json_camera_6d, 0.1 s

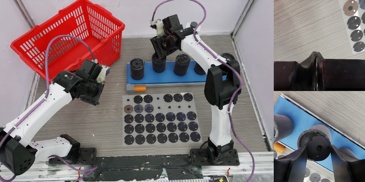R 119 -184 1016, -32 -4 95, 83 -49 26, 44. L -170 41 877, 16 12 98, 93 31 -19, 0. Camera 945, -2 -50 -87
{"right": {"position": [0.119, -0.184, 1.016], "rotation": [-0.451, -0.871, -0.193, 0.831, -0.489, 0.264], "gripper": 0.044}, "left": {"position": [-0.170, 0.041, 0.877], "rotation": [0.323, -0.944, 0.065, 0.933, 0.306, -0.191], "gripper": 0.000}}

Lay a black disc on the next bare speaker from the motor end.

{"right": {"position": [0.119, -0.187, 1.016], "rotation": [-0.451, -0.869, -0.204, 0.831, -0.492, 0.258], "gripper": 0.039}, "left": {"position": [-0.170, 0.041, 0.877], "rotation": [0.323, -0.944, 0.066, 0.933, 0.306, -0.190], "gripper": 0.000}}
